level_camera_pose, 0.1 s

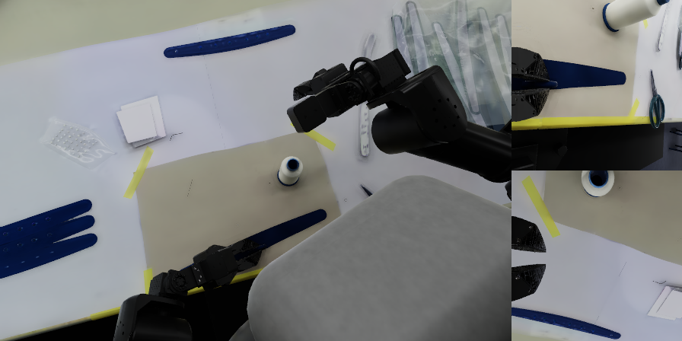R 98 687 335, -35 90 28, -48 -42 77, 14. L 2 848 19, 69 66 29, 39 1 -92, 9. Camera 860, 0 97 25, 100 0 0
R525672334465590528452458577014 L500712255569566529539501408009

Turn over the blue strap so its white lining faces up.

R525672334466590528452458577015 L500710255570567527539496408000
